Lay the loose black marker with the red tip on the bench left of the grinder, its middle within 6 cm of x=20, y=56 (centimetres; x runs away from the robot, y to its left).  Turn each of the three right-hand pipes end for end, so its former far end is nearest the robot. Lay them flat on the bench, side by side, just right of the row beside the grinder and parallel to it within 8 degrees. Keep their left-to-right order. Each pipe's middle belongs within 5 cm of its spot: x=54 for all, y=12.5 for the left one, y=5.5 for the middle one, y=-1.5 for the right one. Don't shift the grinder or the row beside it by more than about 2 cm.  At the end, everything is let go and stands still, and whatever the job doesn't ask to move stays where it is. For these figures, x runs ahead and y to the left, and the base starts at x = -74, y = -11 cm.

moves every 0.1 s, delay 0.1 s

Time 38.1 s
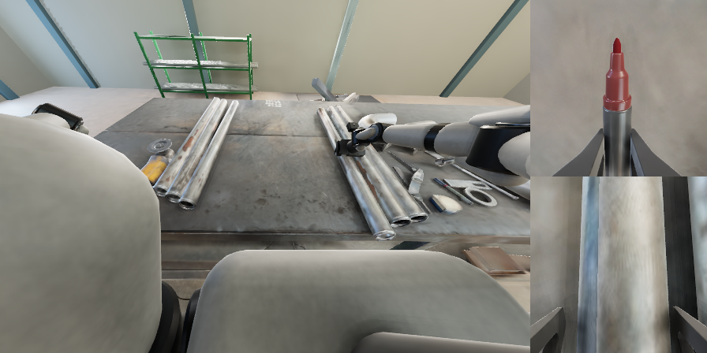C546 R594609398503579561600499495065e592528296 L350605336477597504594521526015e420529284

R500500500500500500460 L500500500500500500490 B500500500
R500500500500500500460 L500500500
R500499499500500500460 L498497502
R501499499500500500460 L494502496
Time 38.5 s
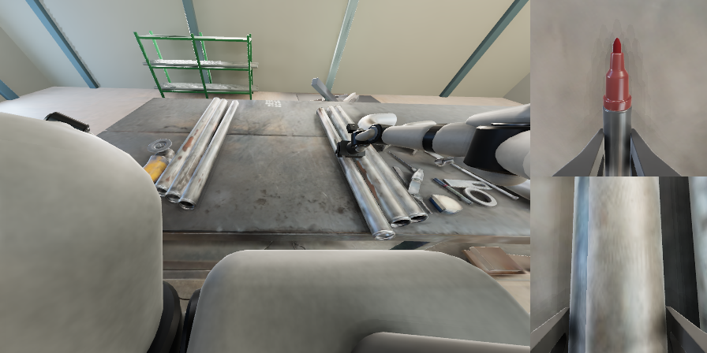C546 R594610398504579561600500495056e592528296 L351610337479598505595519525015e421531285

L495500496
L496497498
R498499500 L496497497
R498499500 L496497498
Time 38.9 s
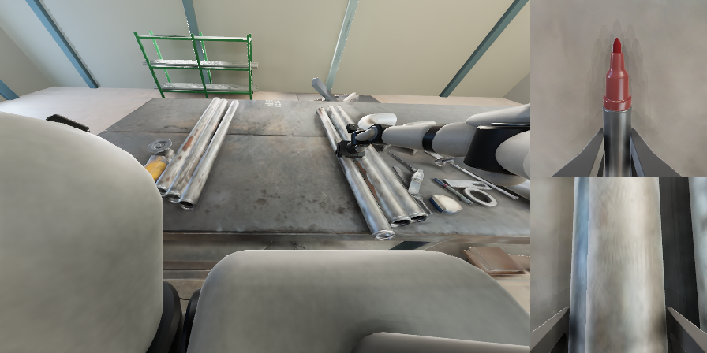C546 R594610398504579561600500495056e592528296 L351611337479598505595519526015e421532285

R498499500 L497498498
L497498499
L498498499
hold
